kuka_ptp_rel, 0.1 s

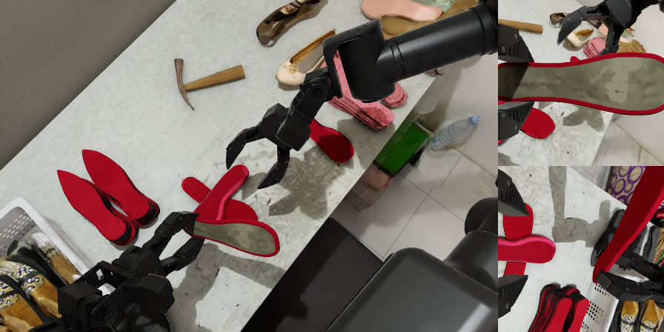R joints -106 -71 125 -123 -43 2 38, 366 -76 194, 0 73 -68, 95 22 24, 75. L joints -22 55 -25 -116 6 -13 -69, 360 77 217, 3 -81 -59, -68 42 -60, 49. Camera 235 46 958, 18 -18 -97, -72 -69 0

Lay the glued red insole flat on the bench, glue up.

R: PTP_REL {A1 -0.83, A2 3.54, A3 -0.46, A4 -0.51, A5 -1.98, A6 5.91, A7 -1.38}
R: GRIP(74.7)
L: PTP_REL {A1 -2.17, A2 0.07, A3 -1.28, A4 0.02, A5 -2.13, A6 0.02, A7 -2.74}
L: GRIP(36.8)
